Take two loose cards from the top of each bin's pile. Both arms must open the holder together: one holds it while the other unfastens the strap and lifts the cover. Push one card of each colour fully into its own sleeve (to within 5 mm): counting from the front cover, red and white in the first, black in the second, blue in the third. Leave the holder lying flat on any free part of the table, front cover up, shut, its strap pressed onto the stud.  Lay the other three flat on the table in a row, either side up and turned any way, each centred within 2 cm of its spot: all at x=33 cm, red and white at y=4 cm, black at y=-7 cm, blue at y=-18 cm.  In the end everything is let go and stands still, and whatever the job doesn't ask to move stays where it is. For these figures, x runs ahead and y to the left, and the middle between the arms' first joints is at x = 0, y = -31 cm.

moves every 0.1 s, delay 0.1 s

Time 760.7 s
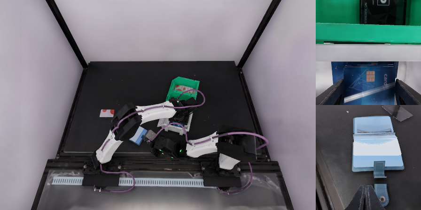C559 R482722330430559541551501586000 L527725365511595528596497472053

L499447501501501496500
L500455501501501496500
L500462500501501496500
L500469500501501496500
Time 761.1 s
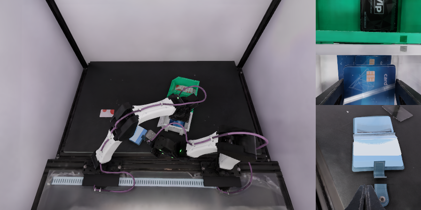C559 R482722330430559541551501586000 L527719365511595529596497472053

L500471500501501496500
L501471501501501495500
L501471501501501495500
L502472501501501495500
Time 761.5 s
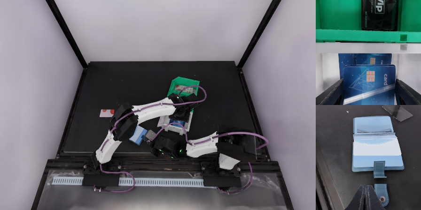C559 R482722330430559541551501586000 L526717365511595528596497472053

L502478502502501496500
L502490503
L499502502
L499508501
